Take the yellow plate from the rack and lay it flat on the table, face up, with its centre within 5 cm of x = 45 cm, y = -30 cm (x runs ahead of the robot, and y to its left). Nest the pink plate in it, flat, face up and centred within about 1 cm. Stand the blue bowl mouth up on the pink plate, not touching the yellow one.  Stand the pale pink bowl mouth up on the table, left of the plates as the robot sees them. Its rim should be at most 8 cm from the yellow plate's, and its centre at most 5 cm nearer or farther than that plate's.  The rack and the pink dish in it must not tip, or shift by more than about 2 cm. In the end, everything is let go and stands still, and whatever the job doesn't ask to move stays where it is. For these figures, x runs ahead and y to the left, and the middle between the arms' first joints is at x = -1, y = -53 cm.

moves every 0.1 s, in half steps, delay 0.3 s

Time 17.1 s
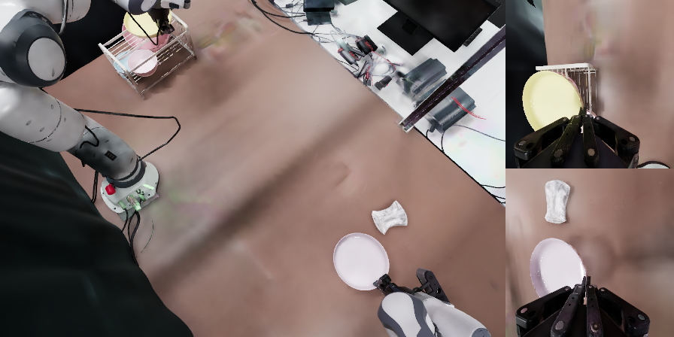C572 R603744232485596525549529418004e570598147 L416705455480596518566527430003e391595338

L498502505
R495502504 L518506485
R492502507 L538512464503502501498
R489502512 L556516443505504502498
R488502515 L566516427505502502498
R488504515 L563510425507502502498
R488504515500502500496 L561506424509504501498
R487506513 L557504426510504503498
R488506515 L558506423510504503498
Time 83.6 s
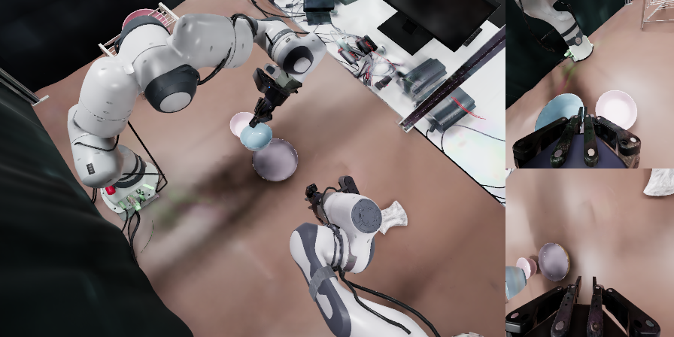C572 R549728297487595527540530414026e558611175 L502730368440568457485543589006e451627352

L557522474518504509495
L546520486517502507495e541562460
L536518494516502505495e535554460
L534514488515502506495
L538514476512504504495
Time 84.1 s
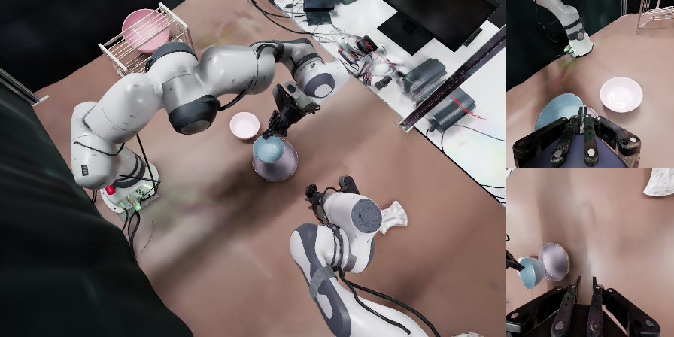C572 R549728297487595527540530414026e558611175 L512737361432566468486532594006e461640346

L534510476507502502495
L531512479
L526512483e516530467
L524512483503496497495e516526465
L524512483
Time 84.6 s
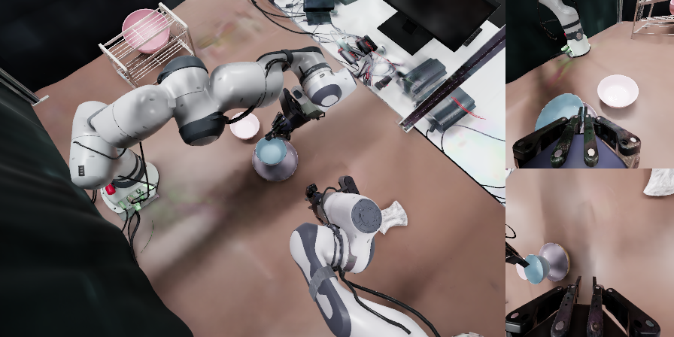C572 R549728297487595527540530414026e558611175 L515740361429565473488526596006e465647342

L525512481
L524506479
L521502482
L518498485
L518494485
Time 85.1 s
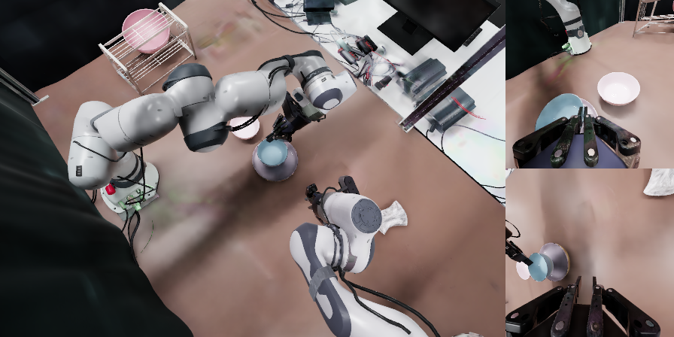C572 R549728297487595527540530414026e558611175 L516743361429565473486525596006e467650340

L518494485
L518494483
L514496487
L509498490
L505500496
